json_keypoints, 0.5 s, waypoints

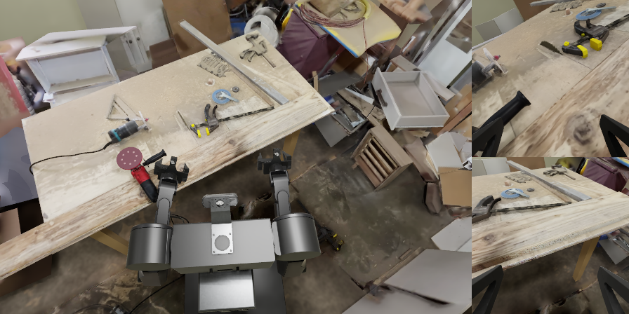R 445 -218 127, 94 3 -33, 3 -100 -1, 99. L 445 227 108, 92 -2 -39, -14 -94 -30, 99. Camera -172 -40 1214, 49 -1 -87, -7 -100 -2
{"right": {"points": [331.6, -221.9, 166.7, 443.3, -158.8, 127.8, 446.5, -278.0, 126.6]}, "left": {"points": [334.5, 228.6, 154.1, 436.8, 170.6, 90.0, 453.5, 282.8, 125.3]}}

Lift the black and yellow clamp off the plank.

{"left": {"points": [381.1, 196.6, 166.8, 481.4, 152.5, 96.5, 489.0, 250.8, 118.1]}}
